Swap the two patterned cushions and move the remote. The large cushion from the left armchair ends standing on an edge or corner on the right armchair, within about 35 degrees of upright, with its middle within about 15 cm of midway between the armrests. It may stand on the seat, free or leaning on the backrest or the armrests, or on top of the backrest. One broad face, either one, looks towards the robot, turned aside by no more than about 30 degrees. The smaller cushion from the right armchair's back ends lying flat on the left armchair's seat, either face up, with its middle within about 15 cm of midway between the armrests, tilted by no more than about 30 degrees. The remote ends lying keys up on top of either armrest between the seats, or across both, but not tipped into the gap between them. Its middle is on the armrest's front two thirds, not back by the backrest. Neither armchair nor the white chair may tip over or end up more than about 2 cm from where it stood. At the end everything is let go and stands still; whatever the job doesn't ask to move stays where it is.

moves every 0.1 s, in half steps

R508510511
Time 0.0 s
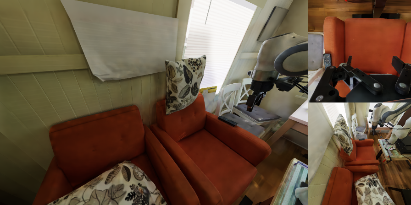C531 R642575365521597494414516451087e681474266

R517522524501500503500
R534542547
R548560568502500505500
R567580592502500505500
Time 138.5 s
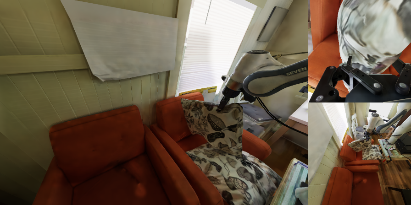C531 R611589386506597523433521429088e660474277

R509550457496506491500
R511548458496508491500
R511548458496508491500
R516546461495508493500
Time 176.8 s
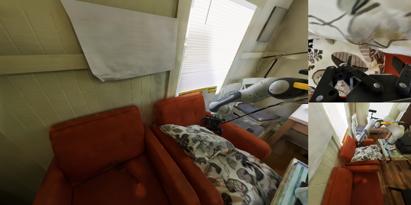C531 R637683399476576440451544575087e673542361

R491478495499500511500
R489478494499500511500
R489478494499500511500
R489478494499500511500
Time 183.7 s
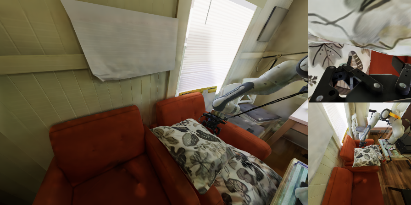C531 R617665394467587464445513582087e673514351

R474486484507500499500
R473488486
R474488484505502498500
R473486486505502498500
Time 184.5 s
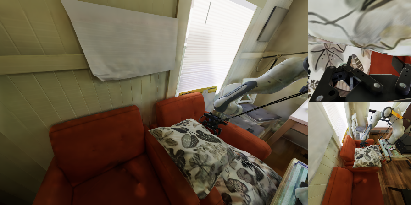C531 R615662391466589468446509583087e672510348

R472486485506502497500
R473488486506502497500
R472486485506502497500
R472486485506504497500
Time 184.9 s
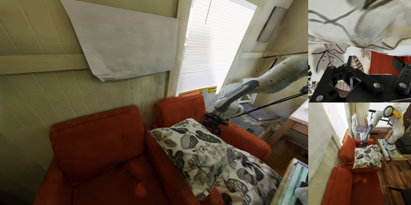C531 R614661389467590471446508584087e671508347

R470484484506504497500
R474486489505504498500
R480488496505504498500
R485492503505504498500
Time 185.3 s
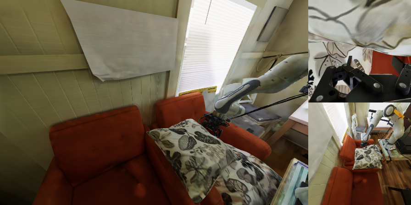C531 R612660386467590471446507584087e670506346

R485494508
R485494508
R484494510
R486494509
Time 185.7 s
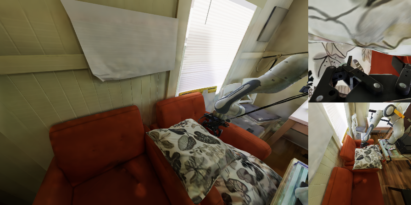C531 R611659387467590473447506585087e670506345

R490496506
R494496503
hold
hold
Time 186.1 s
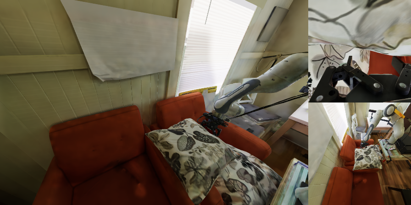C531 R610659387467591474448505585087e669505345

R504504500
R504504500
R504504500
R504504500
R503502499
R502502501
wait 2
R496498500501498498500
R491494500
R488490498502496496500
R488488498
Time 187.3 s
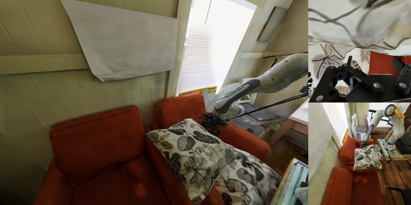C531 R610659387467591474447505585087e669505345

R486486497505496496500
R486484497505496496500
R485482494505496496500
R490486493503498495500
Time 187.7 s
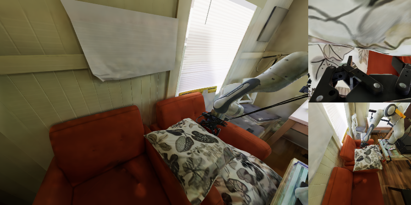C531 R607657387468591475446504584087e667504344

R491486491503498495500
R491486491504496493500
R491484491505496494500
R493486492505496494500
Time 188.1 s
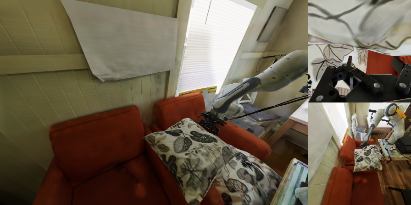C531 R605655387469592476446504584087e665503342

R494486490505496494500
R494486490504496493500
R492486489504496493500
R496488491504496493500
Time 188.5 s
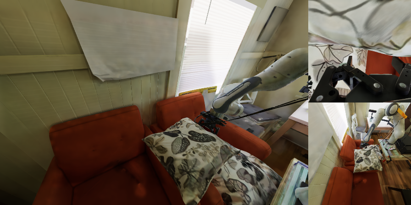C531 R604653386471593477446504584087e664501341

R496486491505494494500
R496486491506494492500
R495486493506494492500
R497488494505494491500
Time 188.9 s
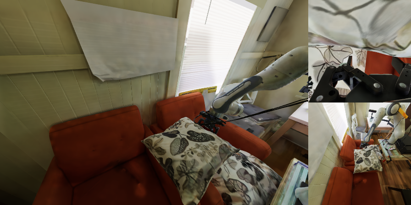C531 R602652385472593478445503583087e662499339

R496488491505494491500
R496488491505494491500
R495486488505494491500
R497488489504494493500
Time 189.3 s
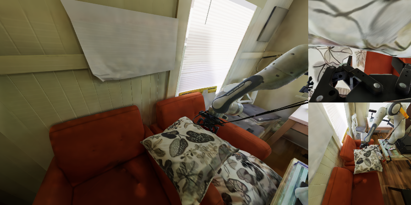C531 R600650385474594479444503583087e660498338

R498488487505494494500
R498488486504496493500
R499488484505496491500
R498488486504496493500
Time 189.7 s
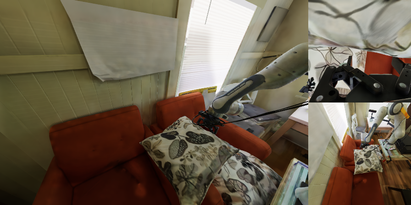C531 R599649383475595480444503583087e659497336

R499488484504496493500
R500488482504496493500
R501490480504496493500
R502492483505496494500
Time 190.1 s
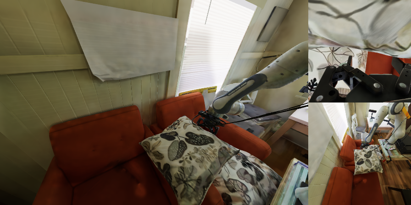C531 R598647381476595480444503583087e659495334

R502492483504496493500
R503492481504496493500
R502492479503498495500
R503492481503498495500
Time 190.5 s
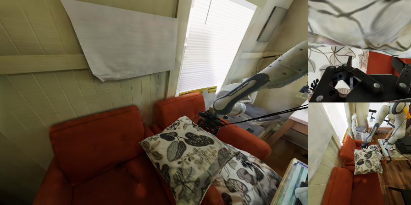C531 R598647380477595481445503583087e658494333

R504492480503498495500
R502492479503498495500
R500490478503498495500
R500490479
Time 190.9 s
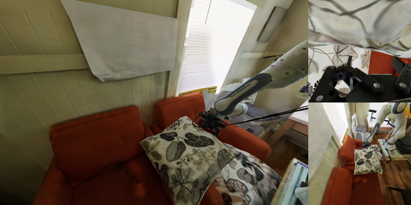C531 R599646377478596481445504584087e658493331

R498490478
R499490477
R497490476502498496500
R496490478
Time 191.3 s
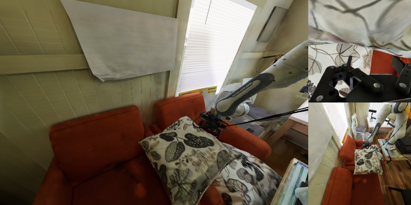C531 R599645375479596481445504584087e658492330

R494490477
R494488477502500496500
R495488475
R493488478
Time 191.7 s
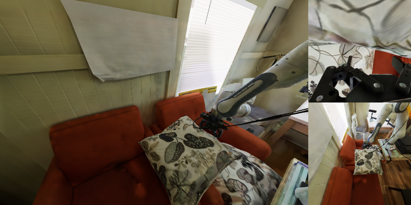C531 R600645373479596481446505584087e658491328

R493488478
R494488477501500498500
R492488476
R493488478
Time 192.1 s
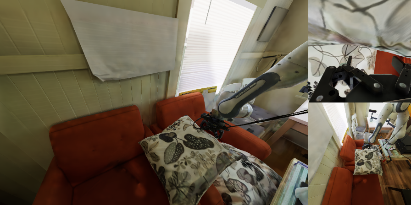C531 R600644370480596481446506584087e658489327

R491488477501502498500
R491486477
R491484477
R491486482
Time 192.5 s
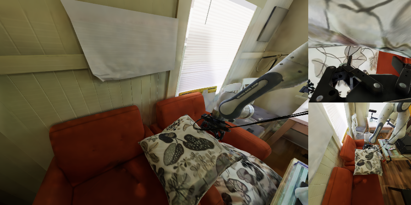C531 R600643368481596481447506585087e657489326

R492484480503502499500
R492486480
R491484477502502496500
R491486479
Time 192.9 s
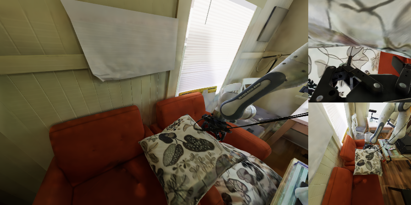C531 R600643366481596481448507585087e657487324

R491484479
R492486480
R493486478503502499500
R492486480
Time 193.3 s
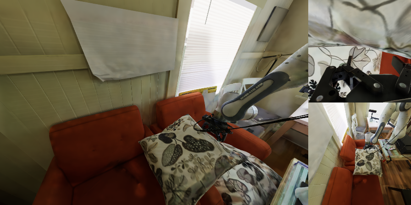C531 R600642363482597481449507585087e657486322

R492486480
R491484479501502498500
R491484477
R490484481
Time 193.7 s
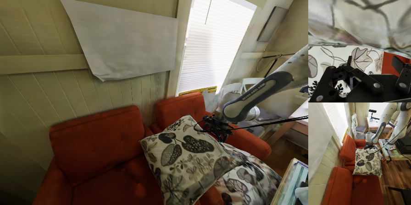C531 R600641361483597481450508586087e657485321

R491484479
R491482479
R490482477501502498500
R490482481
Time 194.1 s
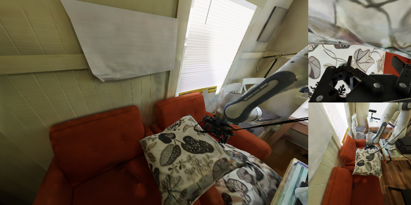C531 R600641359483597481450508586087e657485319

R490484485
R491486491
R492488494
R491488495
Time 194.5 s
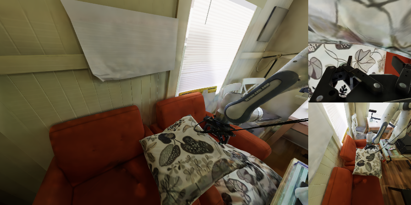C531 R600640358483597481451508587087e657484318

R491490495
R493492496
R497496496
hold
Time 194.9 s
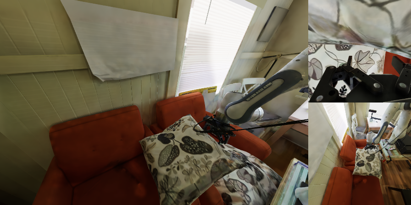C531 R599639357483597482451507587087e657483317

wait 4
R500502496
R498502490499502502500
R498502483501504503500
R498502486
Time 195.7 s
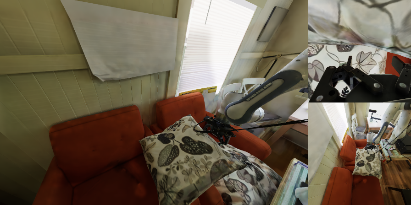C531 R598639355483597481452508587087e657483316

R498502486
R499500488504502502500
R498500486
R498500490
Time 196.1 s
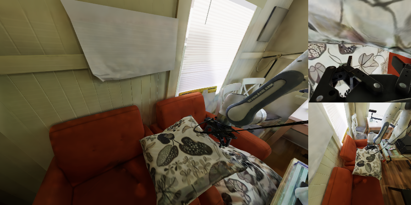C531 R598639353482597481453508588087e656483315

R498500490505502503500
R498500490
R498500486505502503500
R499500488
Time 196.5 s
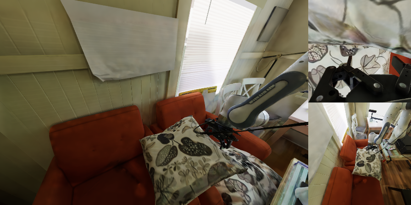C531 R598640350481597482455508589087e656482314

R498500490504502502500
R498500490
R498500490503502504500
R497500492
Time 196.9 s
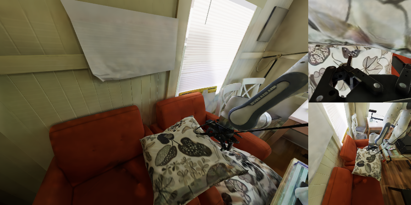C531 R597640348480596482457508590087e656482314

R500498491504502505500
R500498491505500503500
R502498492505500503500
R503498495
